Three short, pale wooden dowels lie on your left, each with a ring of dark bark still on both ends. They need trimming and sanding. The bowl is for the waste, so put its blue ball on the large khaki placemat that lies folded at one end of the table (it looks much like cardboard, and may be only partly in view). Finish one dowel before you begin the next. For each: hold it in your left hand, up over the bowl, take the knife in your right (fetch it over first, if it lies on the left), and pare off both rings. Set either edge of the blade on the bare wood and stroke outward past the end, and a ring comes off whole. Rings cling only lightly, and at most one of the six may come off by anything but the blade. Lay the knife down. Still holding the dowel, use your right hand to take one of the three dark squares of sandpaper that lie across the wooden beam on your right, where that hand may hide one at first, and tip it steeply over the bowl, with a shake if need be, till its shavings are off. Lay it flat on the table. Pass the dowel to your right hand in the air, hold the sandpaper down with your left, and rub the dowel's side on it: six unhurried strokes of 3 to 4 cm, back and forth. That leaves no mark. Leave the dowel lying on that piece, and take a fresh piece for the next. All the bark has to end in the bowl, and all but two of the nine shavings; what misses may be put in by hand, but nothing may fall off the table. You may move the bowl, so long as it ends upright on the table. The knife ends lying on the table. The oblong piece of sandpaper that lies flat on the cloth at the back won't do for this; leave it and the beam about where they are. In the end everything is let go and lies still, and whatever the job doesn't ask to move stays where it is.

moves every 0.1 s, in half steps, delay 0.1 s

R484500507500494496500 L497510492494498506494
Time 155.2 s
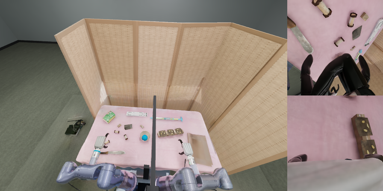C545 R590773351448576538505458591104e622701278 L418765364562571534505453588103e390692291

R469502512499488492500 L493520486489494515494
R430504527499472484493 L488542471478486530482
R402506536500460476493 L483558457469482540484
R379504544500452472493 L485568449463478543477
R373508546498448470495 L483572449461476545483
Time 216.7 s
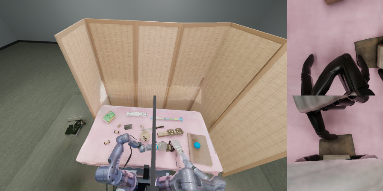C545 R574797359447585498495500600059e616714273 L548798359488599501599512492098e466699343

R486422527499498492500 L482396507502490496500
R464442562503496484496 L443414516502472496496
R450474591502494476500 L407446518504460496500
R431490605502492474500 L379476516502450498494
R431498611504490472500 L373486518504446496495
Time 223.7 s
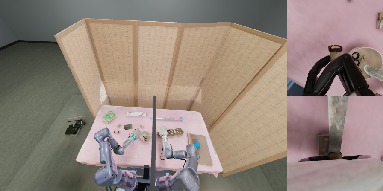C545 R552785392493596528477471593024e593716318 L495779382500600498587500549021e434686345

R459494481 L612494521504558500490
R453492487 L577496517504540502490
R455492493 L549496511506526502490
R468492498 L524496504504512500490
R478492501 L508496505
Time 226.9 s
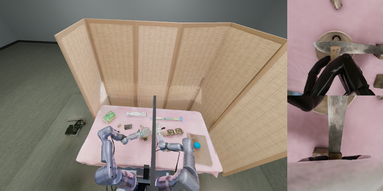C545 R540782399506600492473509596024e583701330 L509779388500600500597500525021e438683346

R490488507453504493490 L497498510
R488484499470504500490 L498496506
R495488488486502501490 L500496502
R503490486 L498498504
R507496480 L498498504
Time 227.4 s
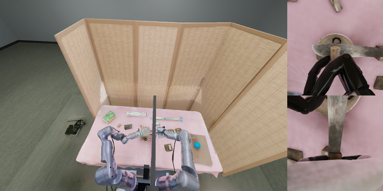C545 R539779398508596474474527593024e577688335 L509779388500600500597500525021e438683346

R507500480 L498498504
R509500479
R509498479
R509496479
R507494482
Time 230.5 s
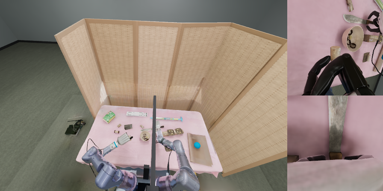C545 R542801415495600503478496597035e570716327 L471772372556581515579442521021e411712320

hold
hold
hold
hold
hold
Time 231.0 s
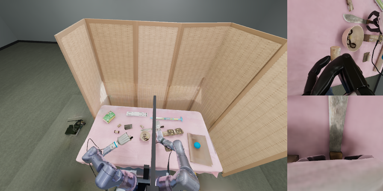C545 R542801414495600502478496597035e572714327 L471772372556581515579442521021e411712320

R500482500
R500466500
R516436497500502500508
R529414490500504500508
R573428477500508498520
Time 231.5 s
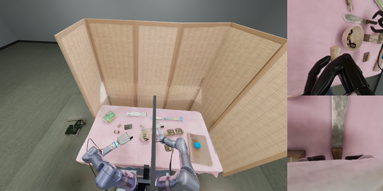C545 R545788412495600502478497598043e581707328 L471772372556581515579442521021e411712320

R604456463498510496519
R623480452498514494527
R623486450498512494521
R615492452498510496525
R609490457500510496519
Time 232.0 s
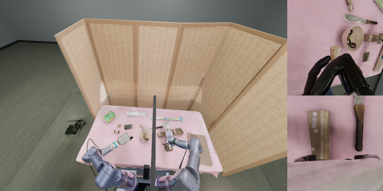C545 R571783401498600500487499599079e598699323 L471772372556581515579442521021e411712320

R574500469500506496514e536482476
R543510483500504496507e513492489
R514508493500500498505
R506504498
hold
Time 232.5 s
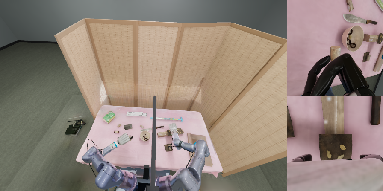C545 R582784397500600500491500600090e605696318 L471772372556581515579442521021e411712320

hold
hold
R500514500
R500526500498502500500
R500536498
R500538498
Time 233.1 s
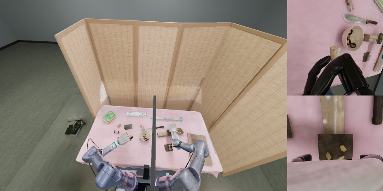C545 R582789397500600500492500600090e603700318 L471772372556581515579442521021e411712320

R500534498
R500528498
R498514500500500500485
R500506498500502500485
R500502500500500500487
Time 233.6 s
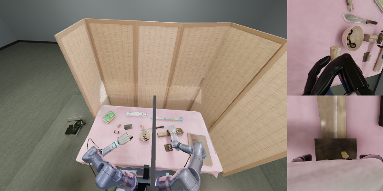C545 R582793397500600500492500600080e602704318 L471772372556581515579442521021e411712320

R500500500500500500495
R500500500500500500494
hold
R500502500500500500488
R500502500500500500489
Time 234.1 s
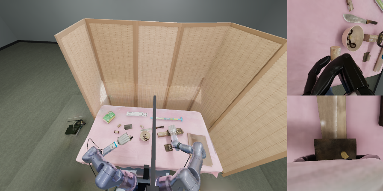C545 R582794397500600500492500600073e602704318 L471772372556581515579442521021e411712320

R500502500500500500489
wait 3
R500488498
R500474498
R490450501
R476432502502500502490
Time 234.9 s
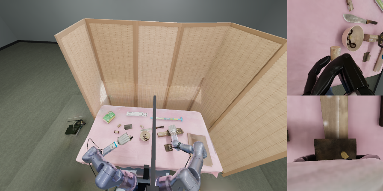C545 R581789396500600499492501600073e602701319 L471772372556581515579442521021e411712320

R438448498501498510490
R413470492499498516490
R389484485499498518490
R381488486499498518490
R377492484497496520490
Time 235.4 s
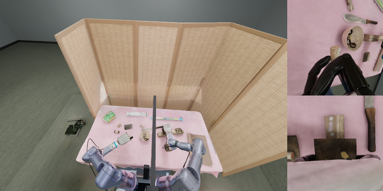C545 R559782394487599498491501600073e598698323 L471772372556581515579442521021e411712320

R379492484497498520490
R379492484499498520490
R377492482499498520490
R379492482499496520490e437518522
R379492484499496520490e435516520
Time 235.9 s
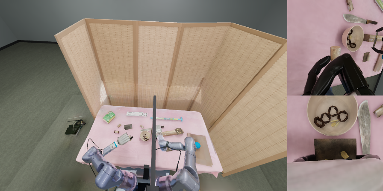C545 R528780389468595496489500599073e585704328 L471772372556581515579442521021e411712320

R383492484499498516490
R383492484497498518490
R403494486497498516490
R423494489499498514490
R453494493498498526490
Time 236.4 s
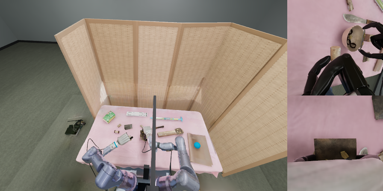C545 R502779385455589494487501599073e574710329 L471772372556581515579442521021e411712320

R478492497497498540490
R506492504495502544490
R512492505493500547490
R516490505491500547490
R520490505489500545490
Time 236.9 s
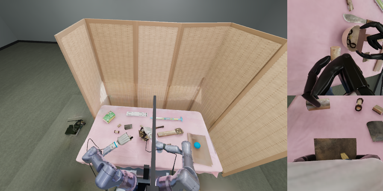C545 R500777385419558488488503599073e586718319 L471772372556581515579442521021e411712320

R518490505487500545490
R520492507487502545490
R518492505487502545490
R516494501487502545490
R512496501488502537490
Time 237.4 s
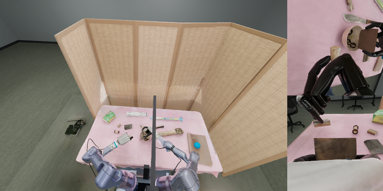C545 R505775386404523485487510599073e593726306 L471772372556581515579442521021e411712320

R508496501492502527490
R502496500497502514490
R500498500
hold
hold
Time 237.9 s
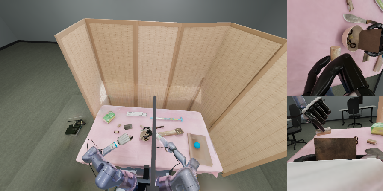C545 R506775386401510486487513598073e592731300 L471772372556581515579442521021e411712320

hold
R510500495505496488490
R519502487511492477490
R538508471517484459490
R552514461524478444490
R559514458528478438490
